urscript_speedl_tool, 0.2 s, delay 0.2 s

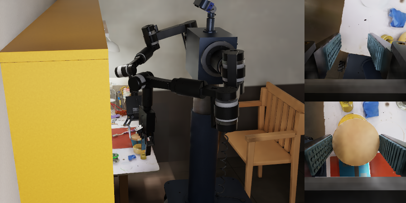R -75 796 1668, 8 89 -45, -100 4 -9, 66. L -29 771 1474, -3 100 7, -38 -8 92, 41. Camera 866, 0 34 94, 100 0 0

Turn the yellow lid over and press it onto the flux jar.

speedl(in_tool([0.001, -0.008, 0.002, 0.01, -0.02, -0.07]), a=5) # right
rq_move(70) # right
speedl(in_tool([0.000, -0.011, 0.004, 0.07, 0.02, 0.07]), a=5) # left
rq_move(128) # left
